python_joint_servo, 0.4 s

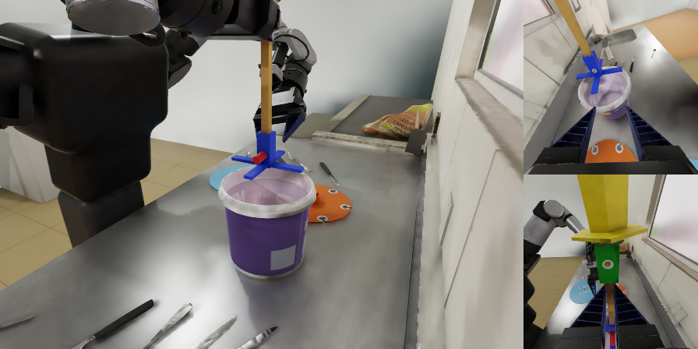R joints -106 -73 79 -79 2 -60 15, 430 -5 423, -1 98 -18, 100 1 1, 14. L joints 36 146 14 -107 43 -52 58, 385 113 215, 15 -89 -44, -97 -5 -24, 59. Camera 666 -477 424, -42 81 -41, 89 46 0
right.servo_j([-1.850, -1.271, 1.372, -1.381, 0.033, -1.054, 0.262])
right.gripper.move(0.014)
left.servo_j([0.627, 2.556, 0.248, -1.874, 0.751, -0.911, 1.016])
left.gripper.move(0.059)

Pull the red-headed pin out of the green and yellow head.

right.gripper.move(0.000)
left.servo_j([0.595, 2.643, 0.398, -1.697, 0.723, -0.940, 0.859])
left.gripper.move(0.060)
